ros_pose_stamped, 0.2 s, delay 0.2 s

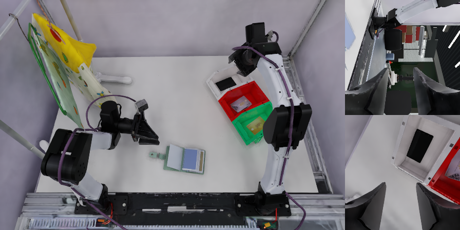R 521 -229 190, 58 0 -82, -63 -64 -44, 49. L 209 92 162, -13 -99 -1, 0 -1 100, 39. Camera -134 2 972, 48 3 -88, 1 -100 -3
right_pose: {position: {x: 0.5210, y: -0.2292, z: 0.1899}, orientation: {x: -0.862, y: 0.405, z: -0.275, w: 0.129}}
right_gripper: {position: 0.0488}
left_pose: {position: {x: 0.2090, y: 0.0918, z: 0.1623}, orientation: {x: 0.708, y: -0.045, z: -0.045, w: 0.703}}
left_gripper: {position: 0.0388}

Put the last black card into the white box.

right_pose: {position: {x: 0.4843, y: -0.2382, z: 0.1877}, orientation: {x: -0.872, y: 0.407, z: -0.246, w: 0.114}}
right_gripper: {position: 0.0496}
left_pose: {position: {x: 0.2091, y: 0.0916, z: 0.1623}, orientation: {x: 0.708, y: -0.045, z: -0.045, w: 0.703}}
left_gripper: {position: 0.0396}
